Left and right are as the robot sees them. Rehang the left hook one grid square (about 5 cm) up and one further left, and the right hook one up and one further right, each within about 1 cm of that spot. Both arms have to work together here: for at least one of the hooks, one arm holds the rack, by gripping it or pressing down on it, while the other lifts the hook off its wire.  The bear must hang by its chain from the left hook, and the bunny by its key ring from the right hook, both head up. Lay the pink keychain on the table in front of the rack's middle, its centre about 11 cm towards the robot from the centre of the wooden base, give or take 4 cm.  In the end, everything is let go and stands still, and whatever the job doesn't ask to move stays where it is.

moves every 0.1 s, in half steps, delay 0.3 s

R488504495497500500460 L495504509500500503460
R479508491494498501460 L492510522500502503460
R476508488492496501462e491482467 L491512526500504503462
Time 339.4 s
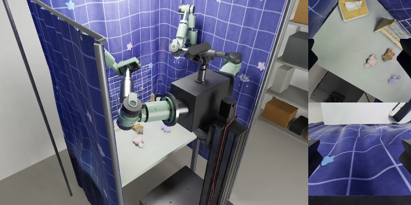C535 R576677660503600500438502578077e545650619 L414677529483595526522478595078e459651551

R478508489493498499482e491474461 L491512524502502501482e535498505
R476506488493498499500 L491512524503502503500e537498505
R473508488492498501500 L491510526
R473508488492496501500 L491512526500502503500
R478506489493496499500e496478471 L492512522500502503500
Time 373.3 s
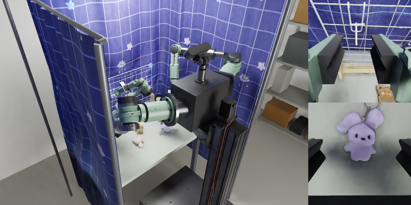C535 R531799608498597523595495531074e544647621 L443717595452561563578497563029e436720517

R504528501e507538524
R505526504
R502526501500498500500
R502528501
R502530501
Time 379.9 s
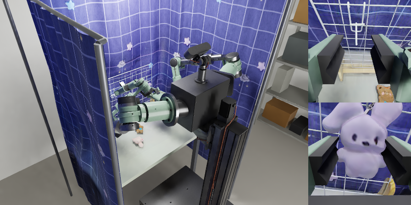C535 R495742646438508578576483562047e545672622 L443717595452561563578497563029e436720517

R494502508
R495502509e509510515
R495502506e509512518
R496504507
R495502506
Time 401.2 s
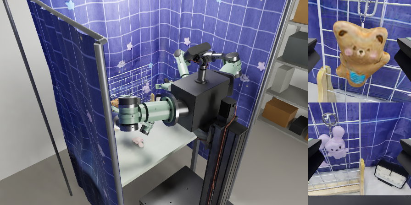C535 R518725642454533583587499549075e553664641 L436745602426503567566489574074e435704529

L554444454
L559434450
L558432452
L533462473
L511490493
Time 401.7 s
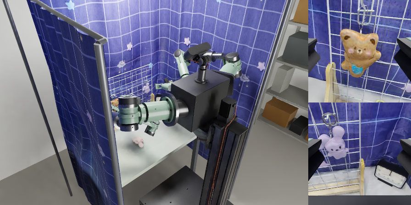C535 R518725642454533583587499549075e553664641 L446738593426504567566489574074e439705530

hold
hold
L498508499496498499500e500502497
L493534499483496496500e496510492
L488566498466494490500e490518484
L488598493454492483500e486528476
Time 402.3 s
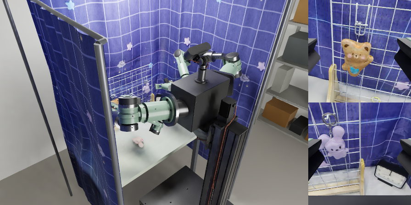C535 R518725642454533583587499549075e553664641 L452732589426504567566489574074e442705531

L493622484442490476500e485536467
L504640473436494468500e483540460
L520648460433500458500e480544455
L538646451434504451500e479546449
L556636448442506445500e481546448
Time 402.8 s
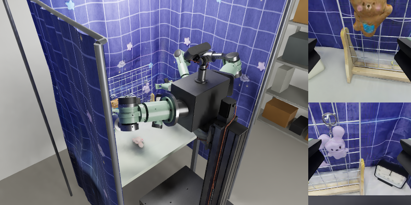C535 R518725642454533583587499549075e553664641 L450755587425539554562511578074e439711526

L572616448452510442500e482544446
L579590454462512443500e484540448
L579566464470510445500e488536451
L568542473480508452500e490530458
L552526484488506464500e494522466
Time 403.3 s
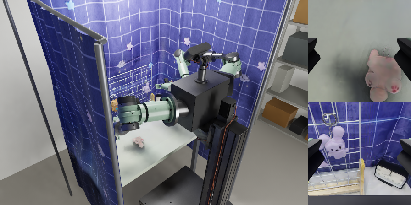C535 R518725642454533583587499549075e553664641 L464789575460589523576518563074e434722513

L532512493495502478500e497514479
L511504496499500492500e498506490
hold
hold
hold
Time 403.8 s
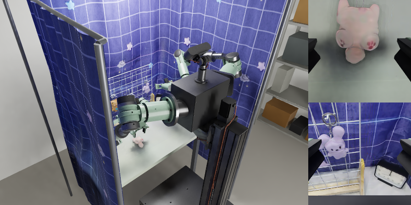C535 R518725642454533583587499549075e553664641 L477797570492599512582500557074e432728505

hold
L504510493500502500500
L507518485500504500500
L508520481500506500500
L508520481500506500500
L507522482500506500500
L507522482499506502500
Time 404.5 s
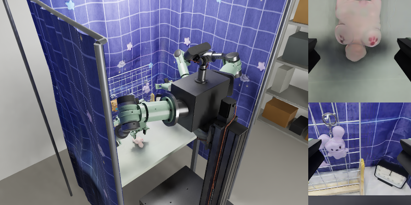C535 R518725642454533583587499549075e553664641 L478800568492599512584500555074e432729503

L508520481499506502500
L506512487
L502518494
L498526499
L500528497
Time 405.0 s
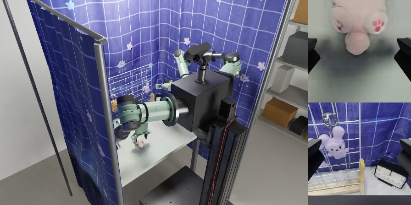C535 R518725642454533583587499549075e553664641 L480805563492599512586501550074e432732499

L501528498
L501528498500502500500
L500528497
L500528497
L500518500
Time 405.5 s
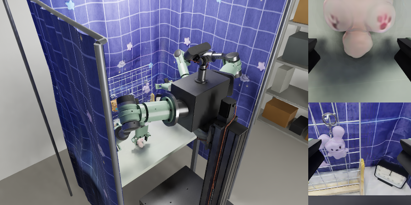C535 R518725642454533583587499549075e553664641 L480811563492599512587500550074e433733497

L500506500
hold
L500500500500500500460
L500500500500500500460
L500500500500500500460
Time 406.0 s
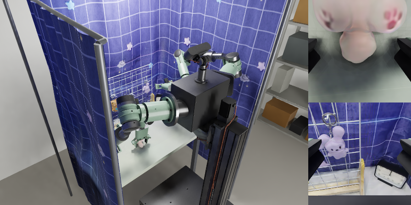C535 R518725642454533583587499549075e553664641 L480816563492599512587501549074e434734496

L500500500500500500470
L500500500500500500486
L500500500500500500487
L500500500500500500487
L500452500
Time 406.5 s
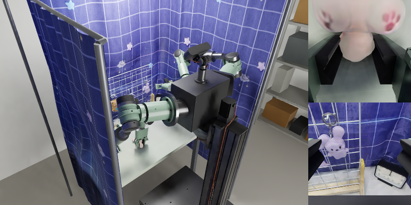C535 R518725642454533583587499549075e553664641 L480816563492599512587501549032e433734496

L500404500
L499434504
L499482502
hold
hold
hold
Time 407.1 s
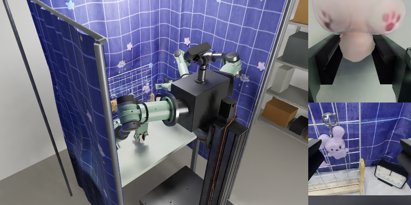C535 R518725642454533583587499549075e553664641 L480803563493599513587500549032e432731499

hold
L499502507e500498503
L501508527e507494516
L501514552500502500490e517488532
L503518575497502500490e527482548
L503518588e536474560
L502512598e538470565
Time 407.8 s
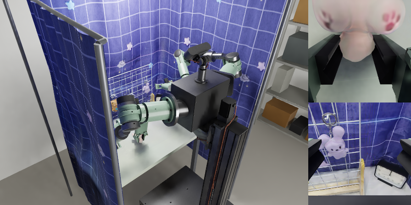C535 R518725642454533583587499549075e553664641 L480805566492599512587501549032e433730502

L499510602e540466564
L498504600e543464561
L497498591e541466554
L496496577503500500490e534470544
L497494557e524476530
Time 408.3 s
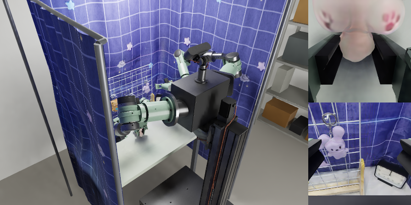C535 R518725642454533583587499549075e553664641 L479810590492599510587502549032e442724516

L498496534503498500490e514486517
L501496514e503496505
hold
hold
hold
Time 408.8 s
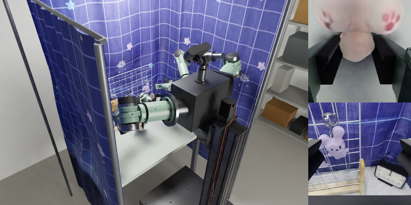C535 R518725642454533583587499549075e553664641 L477809605492599512587501549032e450717526

hold
L500512500
L500524500
L500528500
L501530498
L501518498
L501506498500502500525e492490506
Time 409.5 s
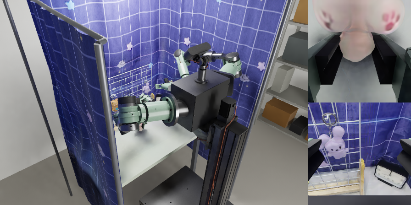C535 R518725642454533583587499549075e553664641 L478812605492599512587501550032e451718526

L500500500500502500525e489488507
L496498502500500500521
L499500502500500500506
hold
hold
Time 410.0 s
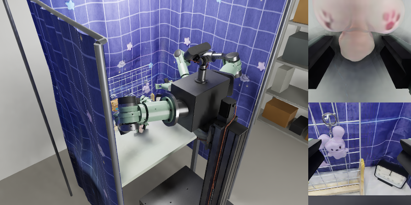C535 R518725642454533583587499549075e553664641 L478815605492599512587501549052e451717526

hold
L502460494500500500521
L505422491500500500521
L493412484500500500517
L480414473500500500505
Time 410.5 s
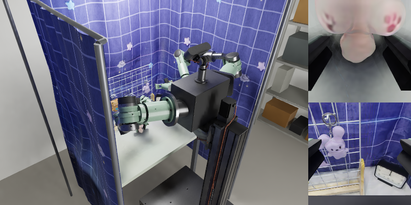C535 R518725642454533583587499549075e553664641 L478814604492599512587501549057e450717526

L464424465
L456430459
L450434457e429478476
L450434457e434474477
L450432457
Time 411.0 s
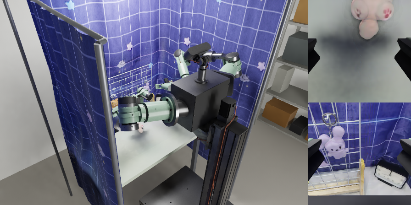C535 R518725642454533583587499549075e553664641 L474792598493599512587501549075e437712524

L452434455
L472462474
L489490494
hold
hold
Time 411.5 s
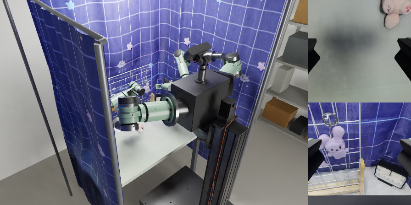C535 R518725642454533583587499549075e553664641 L463776587492599512587501549075e423707518

hold
hold
hold
hold
hold
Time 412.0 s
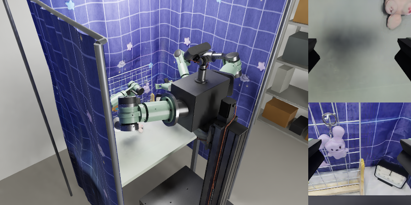C535 R518725642454533583587499549075e553664641 L462775586492599512587501549075e421707517

hold
hold
hold
hold
hold
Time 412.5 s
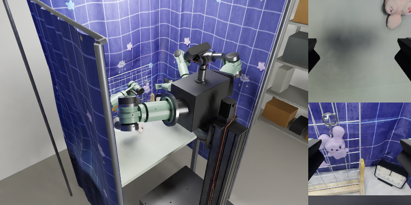C535 R518725642454533583587499549075e553664641 L462775586492599512587501549075e421707517

hold
hold
hold
hold
hold
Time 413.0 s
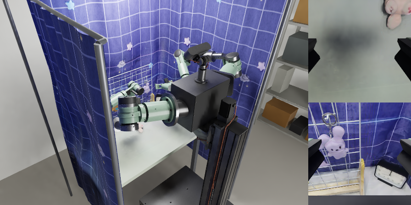C535 R518725642454533583587499549075e553664641 L462775586492599512587501549075e421707517

done
